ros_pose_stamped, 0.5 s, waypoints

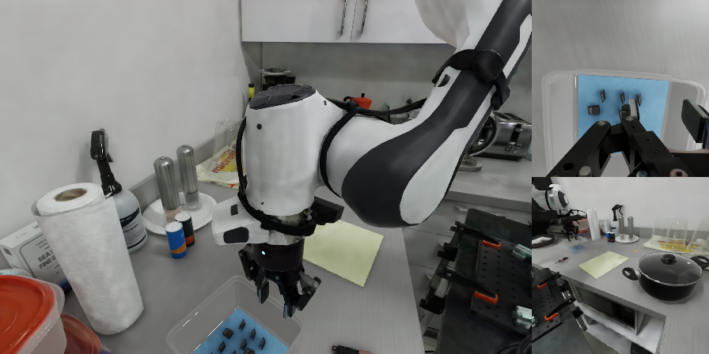R 421 416 107, 0 -1 -100, -100 -7 0, 45. Camera 259 645 495, 56 -69 -47, -77 -63 1
pose: {position: {x: 0.4211, y: 0.4156, z: 0.1067}, orientation: {x: 0.733, y: -0.681, z: 0.006, w: 0.005}}
gripper: {position: 0.0452}

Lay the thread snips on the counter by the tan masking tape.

pose: {position: {x: 0.3561, y: 0.3778, z: 0.1182}, orientation: {x: 0.593, y: -0.805, z: -0.001, w: 0.001}}
gripper: {position: 0.0557}
